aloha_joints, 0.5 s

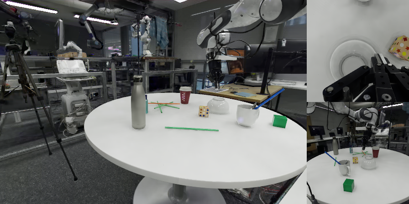R joints -1 50 -27 -66 20 91 -11, 632 -200 162, -33 10 -94, 26 97 1, 0. Camera 85 620 312, 81 -52 -26, -54 -84 1
[-0.010, 0.870, -0.477, -1.155, 0.342, 1.585, -0.200, 0.00]

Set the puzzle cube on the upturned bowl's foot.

[0.052, 0.799, -0.495, -1.309, 0.361, 1.719, -0.125, 0.46]
